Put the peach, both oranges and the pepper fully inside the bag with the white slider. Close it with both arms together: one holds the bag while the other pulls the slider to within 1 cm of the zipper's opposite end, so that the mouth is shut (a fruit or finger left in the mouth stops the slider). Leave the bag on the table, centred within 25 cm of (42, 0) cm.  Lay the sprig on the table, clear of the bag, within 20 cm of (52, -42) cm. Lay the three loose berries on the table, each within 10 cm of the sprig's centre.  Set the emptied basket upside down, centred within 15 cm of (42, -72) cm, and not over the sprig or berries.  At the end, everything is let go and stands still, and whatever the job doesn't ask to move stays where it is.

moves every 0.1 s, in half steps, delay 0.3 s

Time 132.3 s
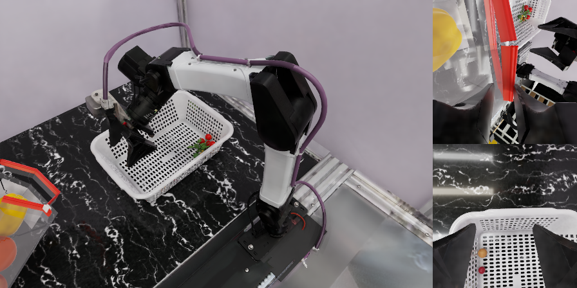C550 R442626348436555447433492574067 L387612318551556566534417545025

R615538525533502473500 L482446460531492477490
R616538523533502473494 L491456471526496483490
R616538523533502473494 L499466483519498490490
R612534522530502473495 L505472491514502496490
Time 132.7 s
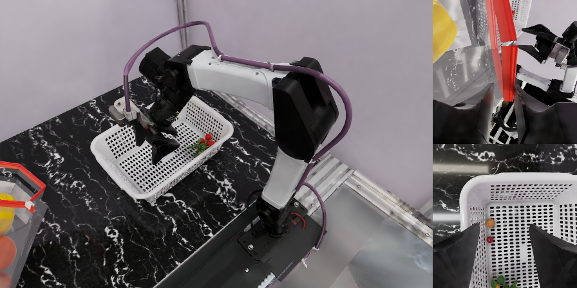C550 R454629351439566455433488573061 L383607313551546573525411539025

R587526517523502478500 L507478493511502499490
R577526513519500479494 L507480493510502498490
R569526510516500479494 L507480493508502500490
R569524510516502479495 L508482494508502500490
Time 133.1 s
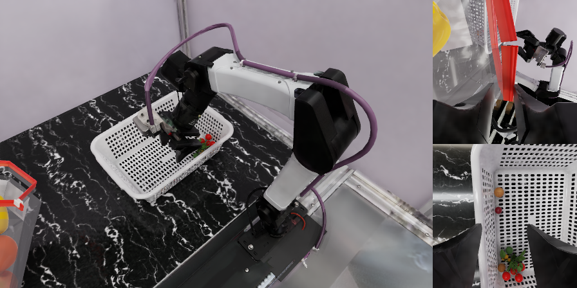C550 R469633355444577468433482572055 L381604311551539577519408534025

R563520508515502481500 L507488495
R557516505512500484500 L504494496
R553516504509500484500
R548516503508502485500
